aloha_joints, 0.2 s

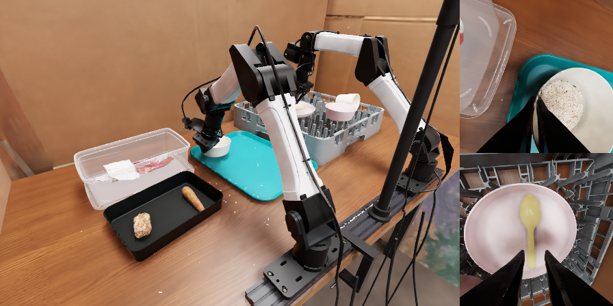R joints 1 138 141 -82 0 -84, 512 -244 150, 22 0 -98, 97 -7 22, 28. L joints -6 126 90 -28 -4 -28, 516 207 44, 44 2 -90, 34 -93 15, 6. Camera -173 564 475, 72 -49 -50, -57 -82 -1
[-0.113, 2.192, 1.570, -0.485, -0.072, -0.488, 0.07, 0.009, 2.408, 2.457, -1.426, -0.003, -1.473, 0.30]

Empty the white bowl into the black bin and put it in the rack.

[-0.112, 2.106, 1.650, -0.574, -0.070, -0.490, 0.00, 0.008, 2.315, 2.464, -1.415, -0.007, -1.472, 0.30]
